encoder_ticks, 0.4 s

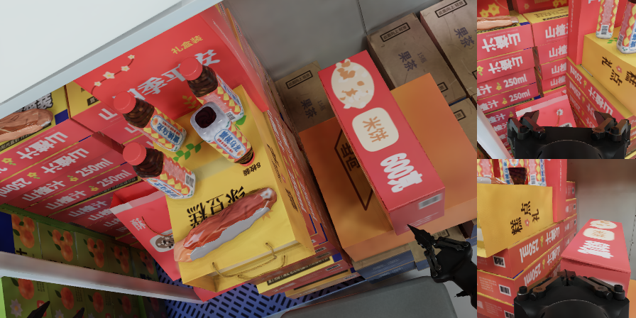R joints 55 -69 -127 124 25 12 -31, 298 -236 -135, 85 46 -25, 47 -88 -1, 0. L joints 135 -48 -113 -122 -53 34 48, 298 455 39, 76 -30 -58, -38 -93 0, 89. Camera 76 -224 890, 42 26 -87, -20 -91 -36
2668,1268,607,3457,2338,2184,1697,0,3584,1499,762,658,1449,2434,2598,89

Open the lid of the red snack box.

2692,1270,593,3454,2325,2175,1708,0,3584,1499,762,658,1449,2434,2598,89
